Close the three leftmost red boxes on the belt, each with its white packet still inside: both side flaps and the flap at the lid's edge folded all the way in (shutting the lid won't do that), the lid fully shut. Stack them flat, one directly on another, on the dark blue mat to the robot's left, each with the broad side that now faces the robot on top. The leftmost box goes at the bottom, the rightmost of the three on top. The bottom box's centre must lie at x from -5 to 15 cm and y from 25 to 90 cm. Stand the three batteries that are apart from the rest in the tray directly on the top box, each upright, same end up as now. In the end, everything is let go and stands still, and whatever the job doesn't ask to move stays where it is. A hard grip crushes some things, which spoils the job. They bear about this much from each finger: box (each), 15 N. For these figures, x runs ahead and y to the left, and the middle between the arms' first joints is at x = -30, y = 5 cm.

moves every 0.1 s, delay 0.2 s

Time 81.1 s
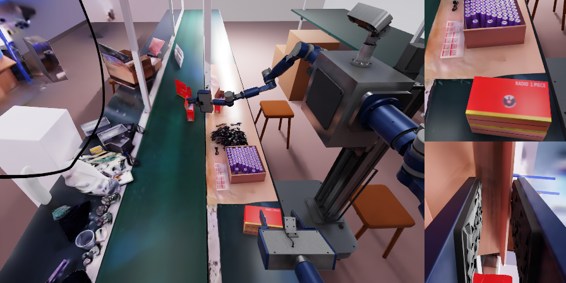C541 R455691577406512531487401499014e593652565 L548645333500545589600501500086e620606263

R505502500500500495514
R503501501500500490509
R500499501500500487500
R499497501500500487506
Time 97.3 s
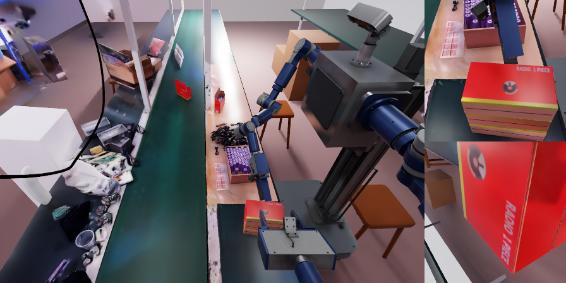C541 R554684370517556419502582557085e581650492 L548645333500545589600501500086e620606263

R500494506
R499489512
R493482530501502500500
R488477545501505500500
R482479555502508501500
R480483560503510501500
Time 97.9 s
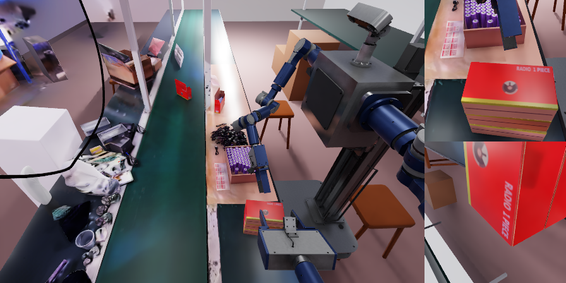C541 R552678379515557419504581558085e579652499 L548645333500545589600501500086e620606263

R478486562504511501500 L500500509
R477489563504512501500 L499500518
R476490563504514501500 L498502538499502500500
R476492562505515500500 L496504555497503500500
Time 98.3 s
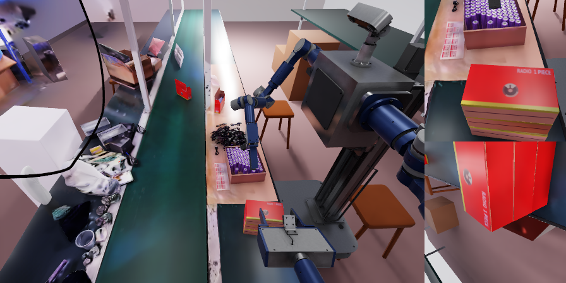C541 R543671404502560420513579560085e578656518 L548646335500545589600501500086e619606263

R475493562505515501500 L495508563496504501461
R475494563505515501500 L493511566495504501461
R475495563505516501500 L492514567494504501483
R474495563505516501500 L491516566494505501500
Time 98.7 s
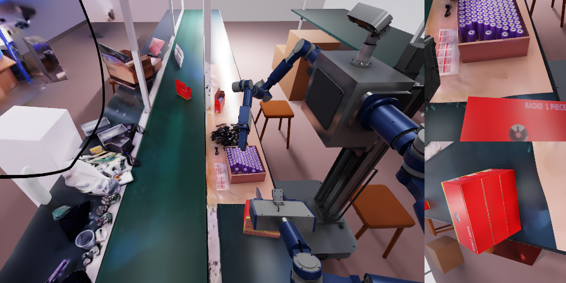C541 R533667430485565426526575561085e579656536 L546648358503549587600500497059e610607266

R475496563505515501500 L490520565493506501500e444493527
R475496563505515500500 L489523565493506502500e442490534
R474497562505515500500 L488525562493506502500
R474496562505514501500 L488529561493505501500
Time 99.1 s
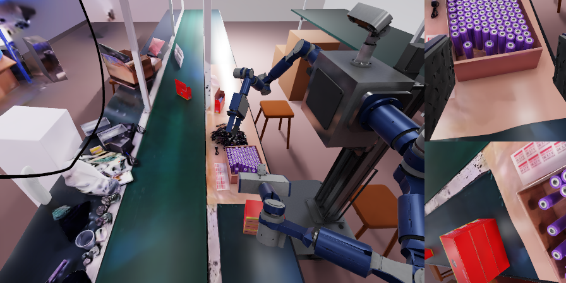C541 R522665456468570436539571558085e581653551 L542657385508558581599500490049e590607276

R478497555504513501500 L488533560494505501500
R481498547504512500500 L488537558494505501500
R487499532503510500500 L489542553494505501500e465505560
R492499519503509500500 L490547549495505500500e473510561
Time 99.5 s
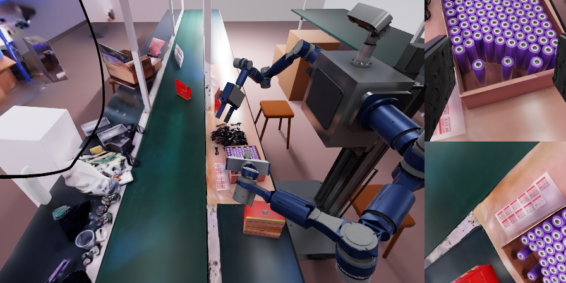C541 R511663480456573448550568553085e584648563 L535669410512565575599501483049e569607295

R496500509502505500500 L492547537497503500500
R499500502 L495545527
L498533514
L501522506
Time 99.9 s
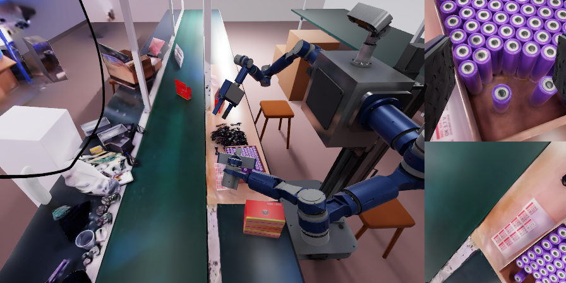C541 R508663487451575455556566550085e584647565 L531688428516570570598500478049e559612317

L501510502
L501503500e498497503
Le498496502
hold
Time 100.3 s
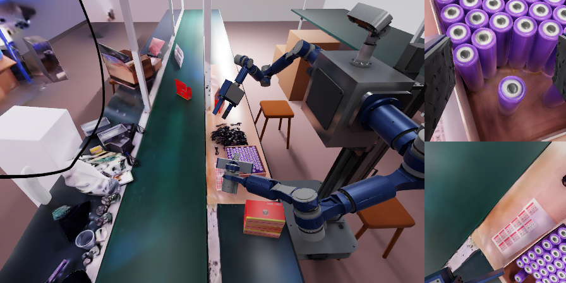C541 R508663487451575455556566550085e584647565 L531697430516570570598500478049e559618322

hold
hold
hold
hold
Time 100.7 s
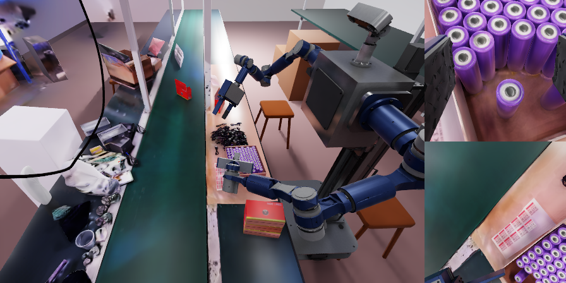C541 R508663487451575455556566550085e584647565 L531697431516570570597500478049e559617322

L502505500499500500477
L504511500499500500477
L503511500500500500490
L501509500
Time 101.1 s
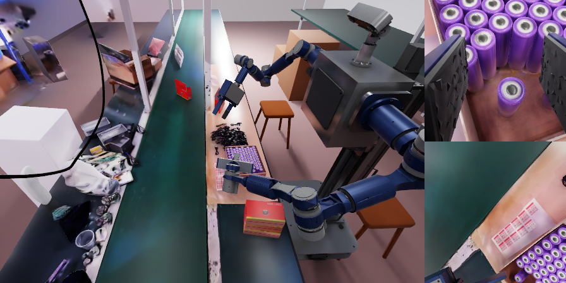C541 R508663487451575455556566550085e584647565 L531698430516570569598500478032e559617323

L500509500
L500510500
L501510500
L501510500
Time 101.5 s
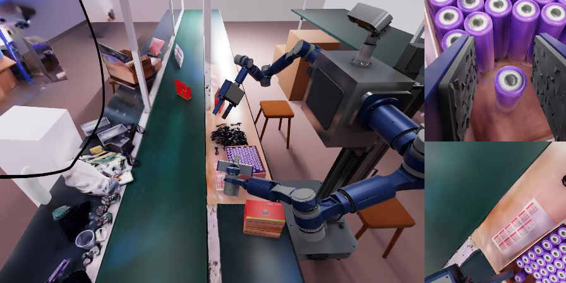C541 R508663487451575455556566550085e584647565 L531702430516570569598500478027e560620323

L500507500
L500505500
L500502500500500500473
L501500500500500500473
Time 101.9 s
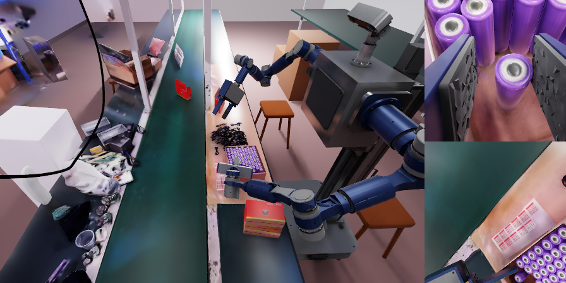C541 R508663487451575455556566550085e584647565 L531705430515570569598500478027e560622324

L500500500500500500482
L500500500500500500482
L500500500500500500482
hold
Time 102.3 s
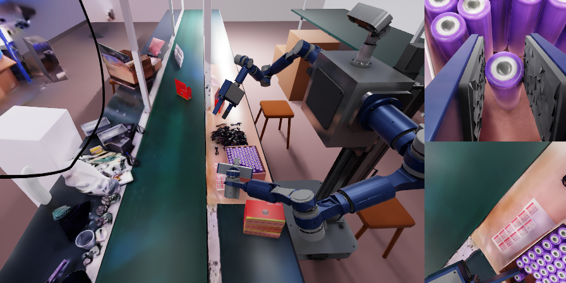C541 R508663487451575455556566550085e584647565 L531706430516570569598500478018e560622325

hold
L500495500
L500490500
L500479500
L499470500
L498460500
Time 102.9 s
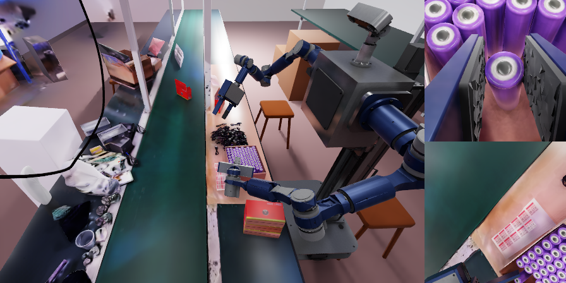C541 R508663487451575455556566550085e584647565 L532703431516570569597499478018e560620324

L499455500
L501450488e496458481
L503448476e501456471
L505456459
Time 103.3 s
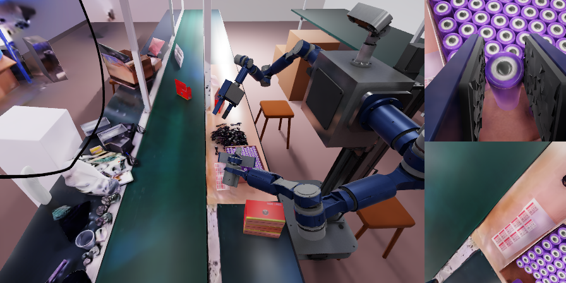C541 R508663487451575455556566550085e584647565 L533686430517570569597499477018e558609318

L507465448
L508474441
L507480440
L507486438
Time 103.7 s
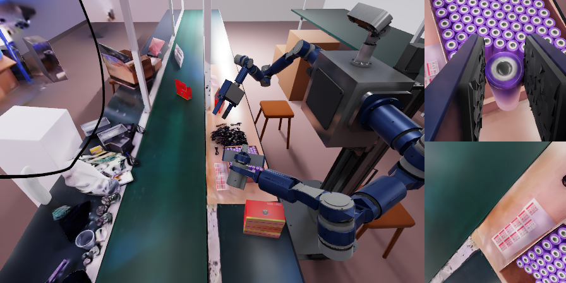C541 R508663487451575455556566550085e584647565 L536669412517570569597499477018e563596302

L507490437e533490460
L507497437e534492465
L505500437
L504509447
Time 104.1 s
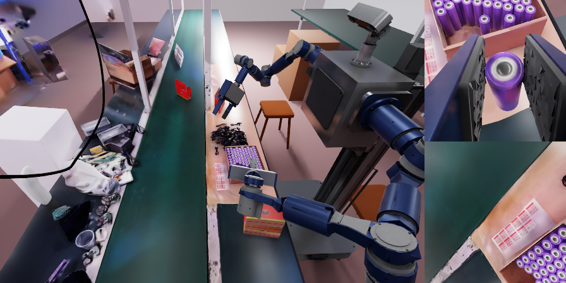C541 R508663487451575455556566550085e584647565 L540664386516570569597500477018e576593284

L503515457
L502516476
L501514490
L501508497
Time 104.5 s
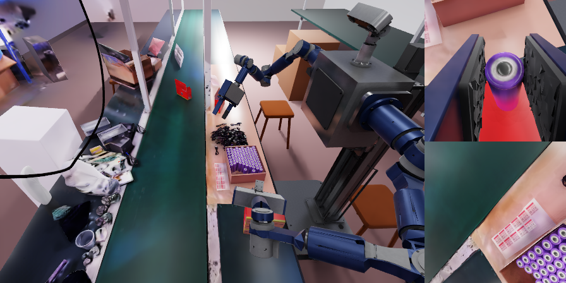C541 R508663487451575455556566550085e584647565 L541668366516570569597500478018e587594275

L500502499
hold
hold
hold
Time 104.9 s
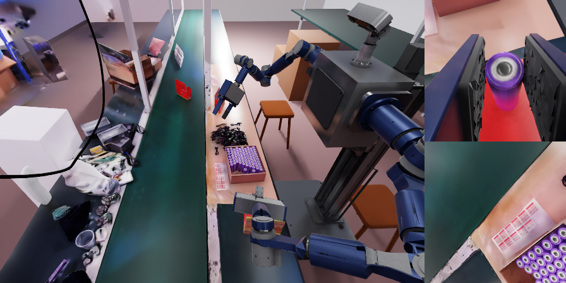C541 R508663487451575455556566550085e584647565 L541671364516570569598500478018e588596274

L500502500
L500504500
L500503500
L500502500
L500502500
L500503500
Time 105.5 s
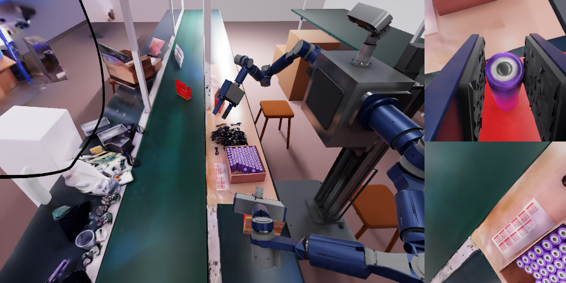C541 R508663487451575455556566550085e584647565 L541672364516570569598500478018e588596274

L500503500
L501503500
L500503500
L500503500
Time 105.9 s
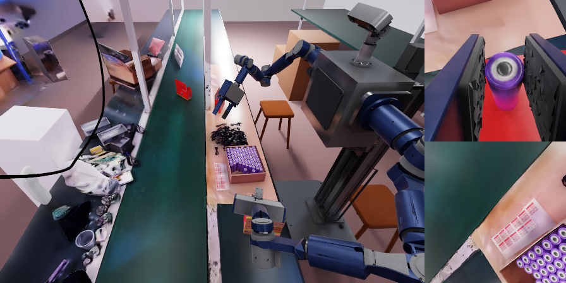C541 R508663487451575455556566550085e584647565 L541673364516570569598500478018e588597274

L500503500
L500503500
L500503500
L500500500
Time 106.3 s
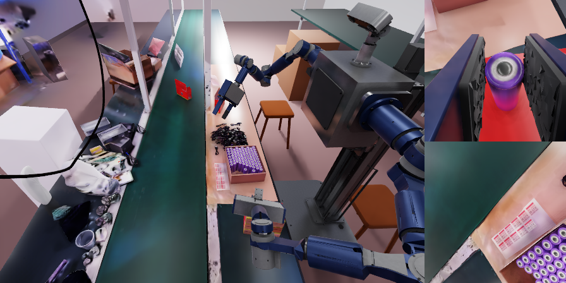C541 R508663487451575455556566550085e584647565 L541674364516570570598500478018e587597274

L500500500
L500500500
L500499500
hold
L500500499500500500519
L500500499500500500519
L500500500500500500511
hold
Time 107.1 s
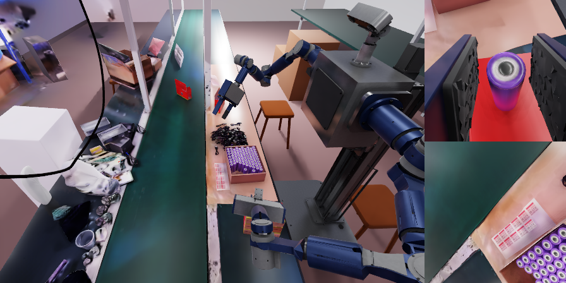C541 R508663487451575455556566550085e584647565 L541674364516570570598500478030e587597275

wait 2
L500497500
L500494500
L500485500
L500477500
L500479520
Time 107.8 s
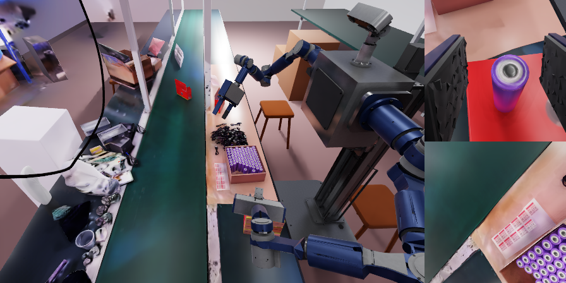C541 R508663487451575455556566550085e584647565 L542672364516570569597500478036e587596275

L500484539
L502496555
L503506563
L504515565500501500490e463494536
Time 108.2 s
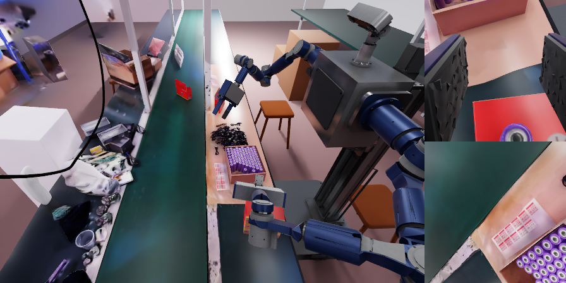C541 R508663487451575455556566550085e584647565 L541665375515570569598500478036e583593278

L504520564500501500490e463496541
L503524562499501500495
L503527561
L503535557
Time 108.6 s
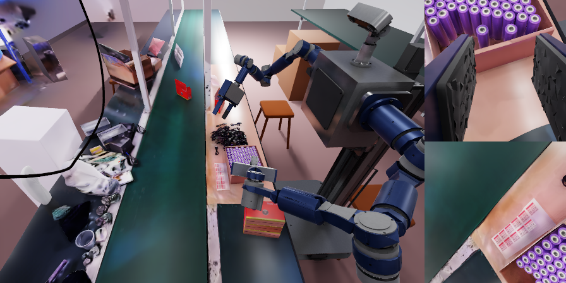C541 R508663487451575455556566550085e584647565 L542671402515570569598500478027e569592292

L502541554
L503543539
L504542526
L502531513
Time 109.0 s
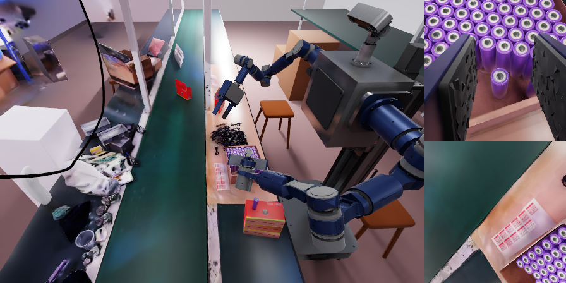C541 R508663487451575455556566550085e584647565 L542686425516571569597500478027e559601311

L502521505
L501510501
L501503501
hold
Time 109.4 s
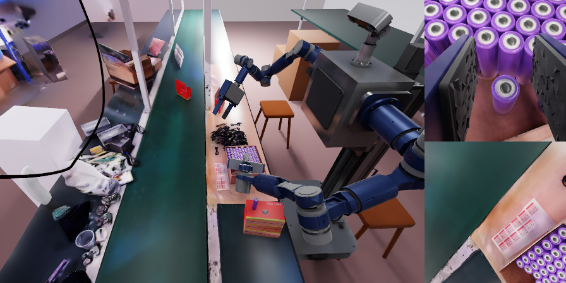C541 R508663487451575455556566550085e584647565 L542698429516571569597500477027e558610318

hold
L501504501
L503509503
L502512503
L501513501
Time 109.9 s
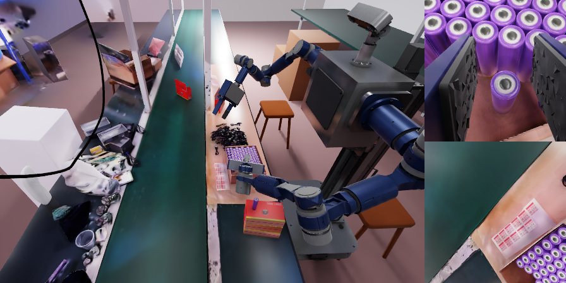C541 R508663487451575455556566550085e584647565 L543699429516571569597500478027e558611318

L501512500
L501510500
L500507500
L500504500
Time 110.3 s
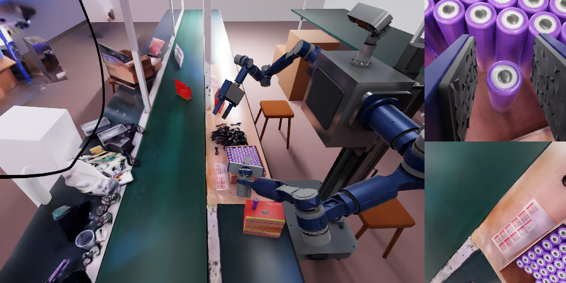C541 R508663487451575455556566550085e584647565 L543705430516571569597500478027e559615320

L500502500500500500473
L500501500500500500473
L500500500500500500483
L501500500500500500483
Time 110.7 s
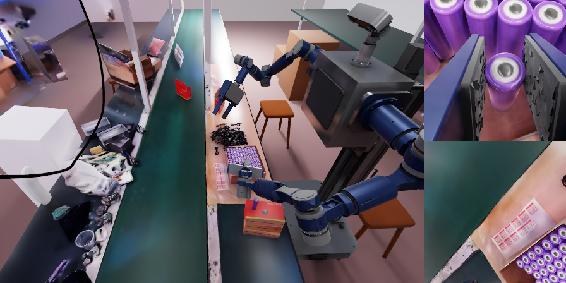C541 R508663487451575455556566550085e584647565 L543706430516571569597500478017e559616320

L500500501500500500483
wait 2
L501495500
L500490500
L499479500
L499470500
L499460500
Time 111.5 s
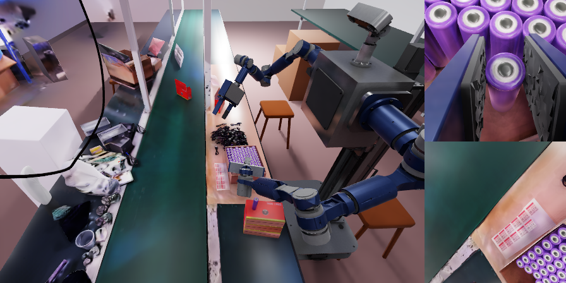C541 R508663487451575455556566550085e584647565 L544703431517571569597499477017e558613320

L498454500
L500450488
L503448475
L504456459
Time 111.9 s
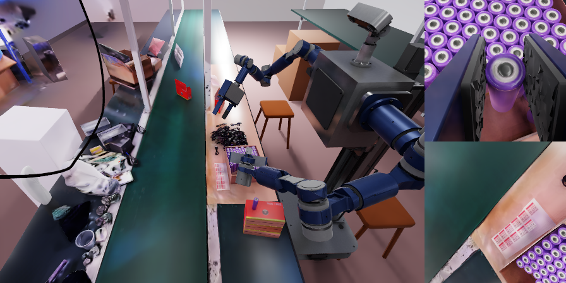C541 R508663487451575455556566550085e584647565 L544686430517571569597499477017e557601315

L506466448
L507475441e529476451
L506480439e534481452
L506486438
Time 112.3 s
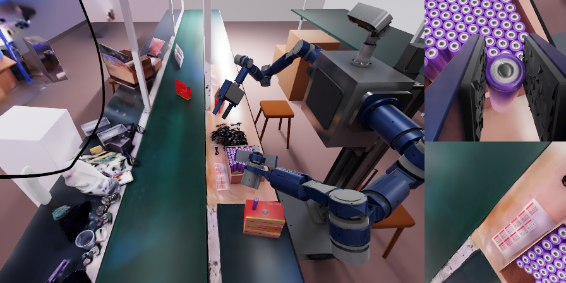C541 R508663487451575455556566550085e584647565 L547670412517571569597499477017e565589298

L506490437
L505497436
L505501437
L504509447
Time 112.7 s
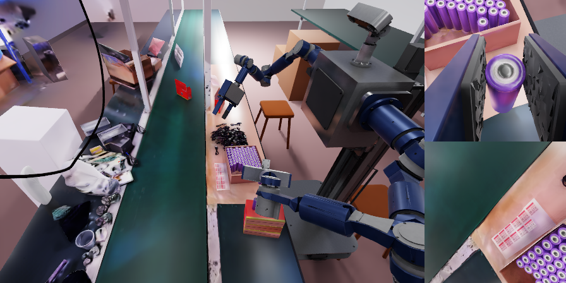C541 R508663487451575455556566550085e584647565 L551664385517571569597500477017e581586280

L502515456
L501515474e511504493
L500514489e502501499
L500508497
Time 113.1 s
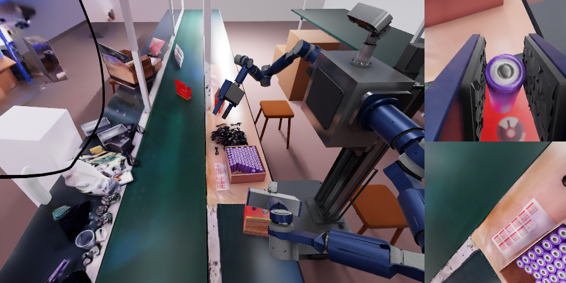C541 R508663487451575455556566550085e584647565 L552669365516571569597500477017e593589270

hold
hold
hold
hold
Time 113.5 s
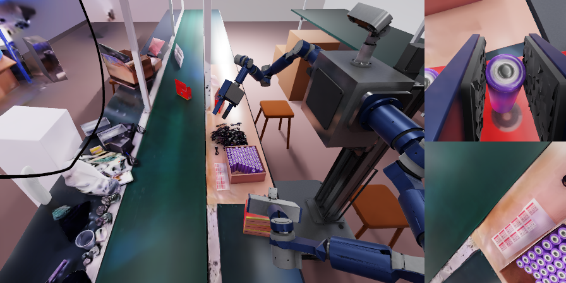C541 R508663487451575455556566550085e584647565 L552671363516571569597500478017e594590270

L499502500
L499503500
L500502500
L500502500
L500503500
L500503500
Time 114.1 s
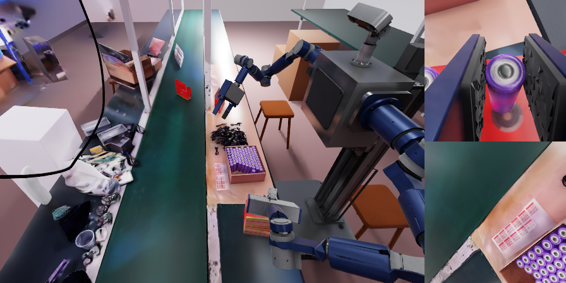C541 R508663487451575455556566550085e584647565 L552672363516571569597500477017e594590270

L500503500
L500503500
L500503500
L500503500
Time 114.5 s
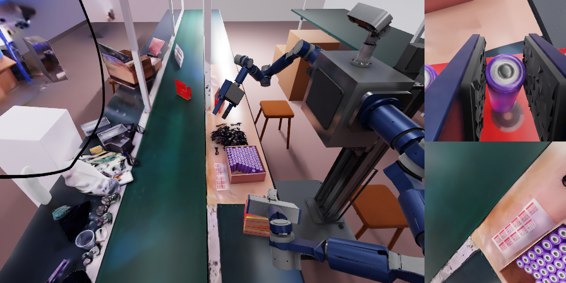C541 R508663487451575455556566550085e584647565 L552673363516571569597500477017e593591270

L500503500
L500503500
L500503500
L500500500
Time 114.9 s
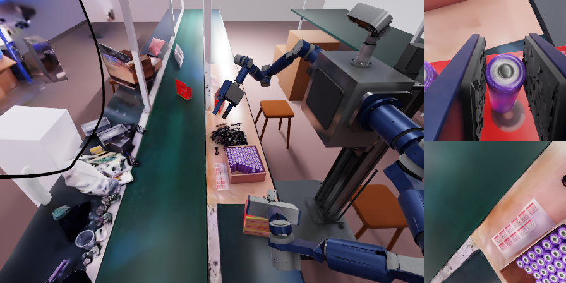C541 R508663487451575455556566550085e584647565 L552674363516571569597500478017e593591270

hold
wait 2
L500500500500500500519
L500500500500500500519
L500500500500500500511
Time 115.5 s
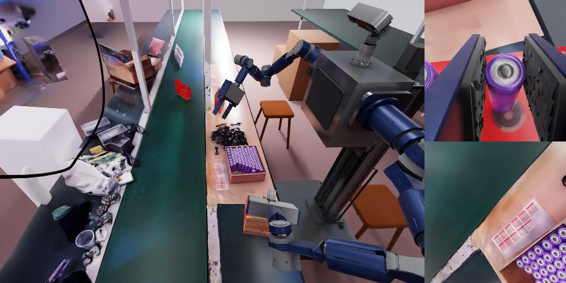C541 R508663487451575455556566550085e584647565 L552674363516570569597500478021e593591270

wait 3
L500497500
L500494500
L500485500
L500477500
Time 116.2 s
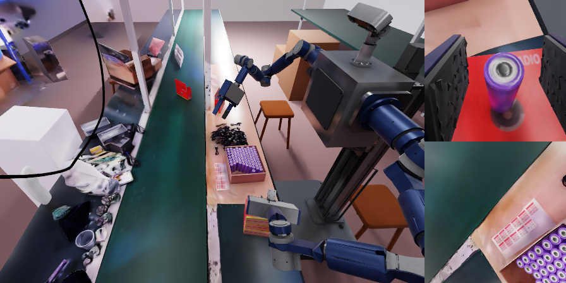C541 R508663487451575455556566550085e584647565 L552674363516571569597500478035e593591271

L500479519
L501484539
L503496555
L503506563
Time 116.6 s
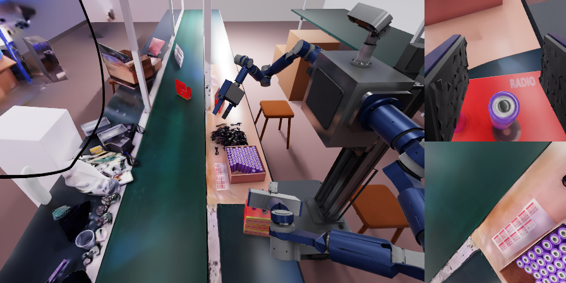C541 R508663487451575455556566550085e584647565 L553667368516571569598499478035e591588272

L504514565500501500490
L505519564500501500490
L505524562e458503549
L504528561e461509552
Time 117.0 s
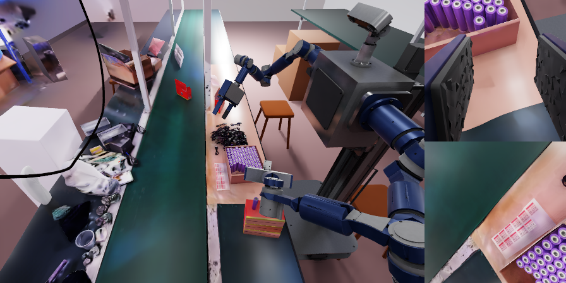C541 R508663487451575455556566550085e584647565 L553669394516571569597500478029e576586285

L503536556
L504541553
L504543538
L503543526
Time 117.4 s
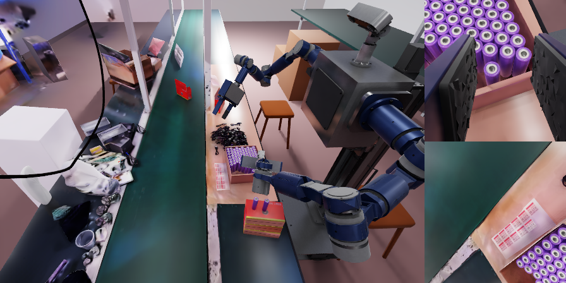C541 R508663487451575455556566550085e584647565 L553682419516571569597500478027e561591304

L502531513
L503520505
L501509501
L501503500
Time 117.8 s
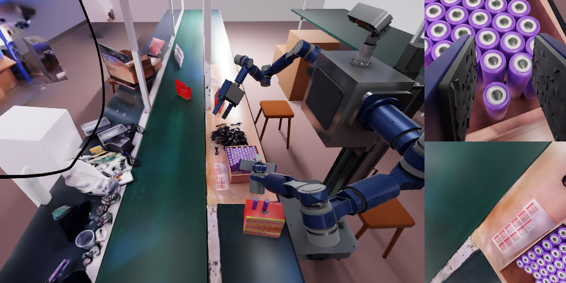C541 R508663487451575455556566550085e584647565 L554697428516571569597500477027e557604315

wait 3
L500501500
L499504500
L499505500
L499505499
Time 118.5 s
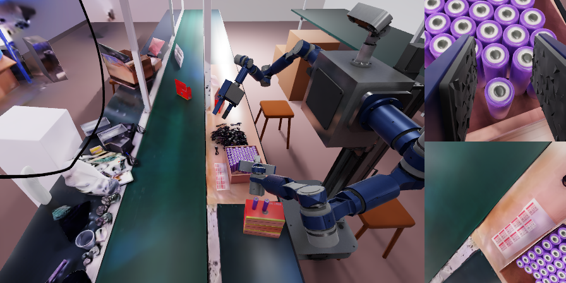C541 R508663487451575455556566550085e584647565 L554699428516571569597500477027e558605315

L499502499
L500502500
L500504500
L500505500
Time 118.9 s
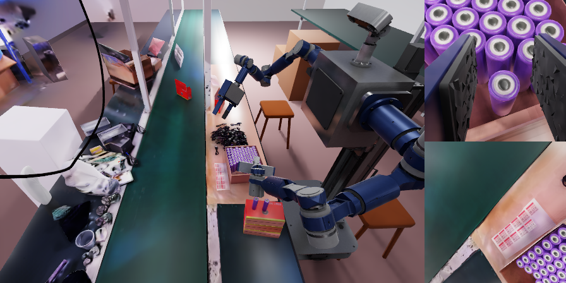C541 R508663487451575455556566550085e584647565 L553700428516571569597500477027e558607315

L500504500
L500503500
L500504500
L500505500
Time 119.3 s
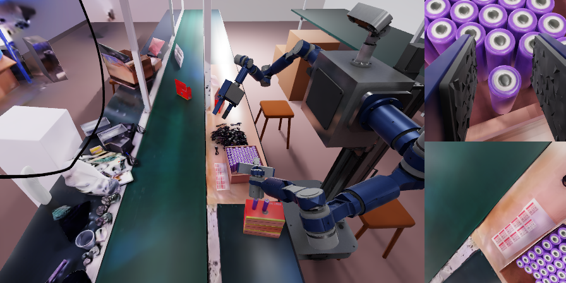C541 R508663487451575455556566550085e584647565 L553702428516571569597500478027e558608316

L500503500
L500503500
L499504500
L500505500
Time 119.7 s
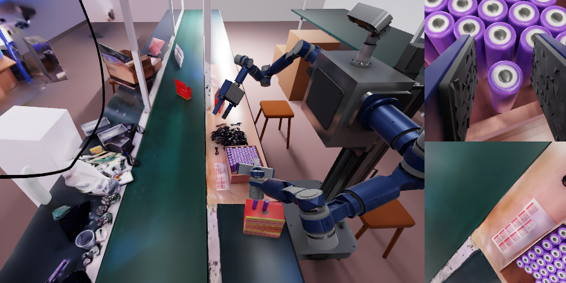C541 R508663487451575455556566550085e584647565 L553704427516571569597500478027e558609316

L500503500
hold
hold
hold
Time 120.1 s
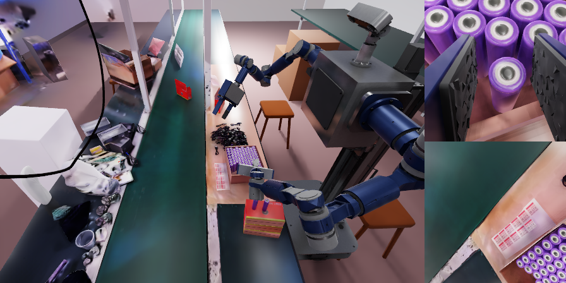C541 R508663487451575455556566550085e584647565 L553705428516571569598500478027e558611316

hold
L500501500500500500473
L500501500500500500473
L500500500500500500483
L500500500500500500483
